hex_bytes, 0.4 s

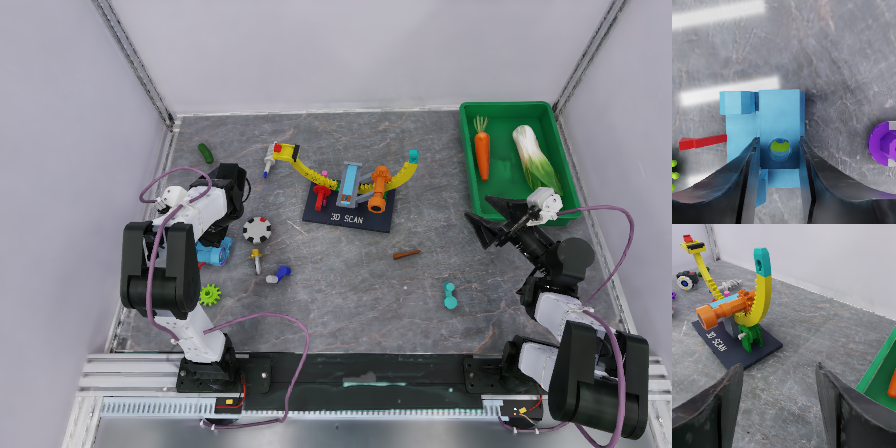R 263 746 442, -63 -14 76, 77 0 64, 55. L -350 891 461, -69 71 10, 16 1 99, 28. Camera 948, -4 88 48, 100 4 0

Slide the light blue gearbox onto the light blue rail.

8008008008008008005317C88F84CC5CC7DC9FFD66
